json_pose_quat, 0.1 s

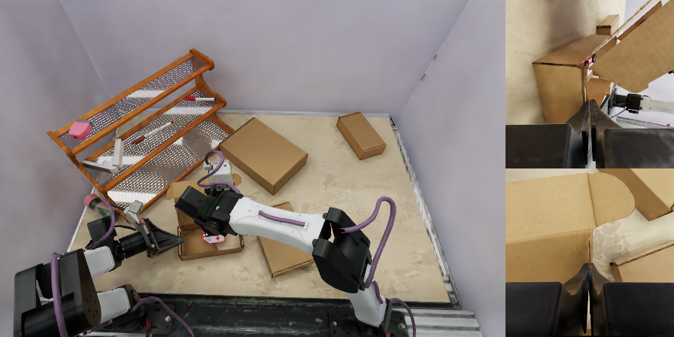R 298 70 113, 80 -8 -60, 2 -99 16, 1. L 201 218 59, 55 -78 -29, 5 -31 95, 0. Camera -89 -3 856, 56 1 -83, 3 -100 0
{"right": {"position": [0.298, 0.070, 0.113], "rotation": [0.067, 0.893, 0.046, 0.442], "gripper": 0.001}, "left": {"position": [0.201, 0.218, 0.059], "rotation": [0.555, 0.780, 0.188, 0.219], "gripper": 0.000}}

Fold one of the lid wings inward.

{"right": {"position": [0.283, 0.069, 0.119], "rotation": [0.054, 0.853, 0.027, 0.519], "gripper": 0.000}, "left": {"position": [0.204, 0.223, 0.050], "rotation": [0.531, 0.793, 0.195, 0.227]}}
